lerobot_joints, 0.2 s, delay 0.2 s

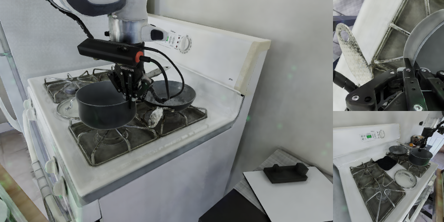R joints -10 -18 -5 -150 -2 132 -27, 394 -103 157, -2 0 -100, -23 97 0, 5. Camera 65 -472 437, 68 51 -52, 62 -78 5
{"j1.pos": -10.0, "j2.pos": -17.6, "j3.pos": -4.5, "j4.pos": -150.0, "j5.pos": -1.7, "j6.pos": 132.3, "j7.pos": -27.2, "grip.pos": 5}

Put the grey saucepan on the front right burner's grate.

{"j1.pos": -10.2, "j2.pos": -15.7, "j3.pos": -5.7, "j4.pos": -150.0, "j5.pos": -1.4, "j6.pos": 135.2, "j7.pos": -30.1, "grip.pos": 0}
